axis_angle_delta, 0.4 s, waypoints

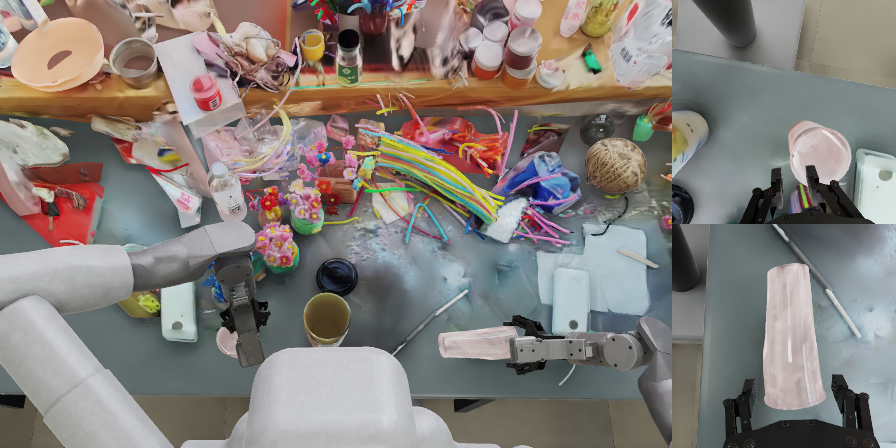R 248 -333 86, 19 55 -81, 96 5 26, 72. L 265 175 130, -27 0 -96, -26 96 8, 24. Camera 21 5 1315, 36 0 -93, 1 -100 0

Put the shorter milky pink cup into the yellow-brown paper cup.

right position: 0.0 0.0 0.0; gripper: 7.2
left position: -0.7 0.2 -3.6; rotation: -0.24 -0.62 -0.75 0.6; gripper: 2.4
